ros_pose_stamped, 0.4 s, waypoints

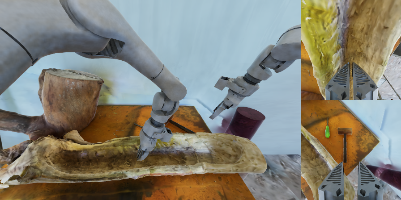R 380 -343 206, 31 17 -94, 74 -66 12, 60. L 217 73 53, -4 33 -94, -98 -18 -2, 10. Base. Camera -117 24 581, 87 -1 -50, -1 -100 1
right_pose: {position: {x: 0.3798, y: -0.3432, z: 0.2063}, orientation: {x: -0.895, y: -0.410, z: -0.176, w: 0.012}}
right_gripper: {position: 0.0597}
left_pose: {position: {x: 0.2174, y: 0.0734, z: 0.0526}, orientation: {x: -0.757, y: 0.630, z: 0.123, w: 0.118}}
left_gripper: {position: 0.0097}
base: {forward: 0.0000, left: 0.0000, turn_left: 0.000}

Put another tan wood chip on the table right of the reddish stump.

right_pose: {position: {x: 0.3797, y: -0.3433, z: 0.2064}, orientation: {x: -0.895, y: -0.410, z: -0.176, w: 0.013}}
right_gripper: {position: 0.0604}
left_pose: {position: {x: 0.2202, y: 0.0691, z: 0.0530}, orientation: {x: -0.725, y: 0.663, z: 0.128, w: 0.136}}
left_gripper: {position: 0.0162}
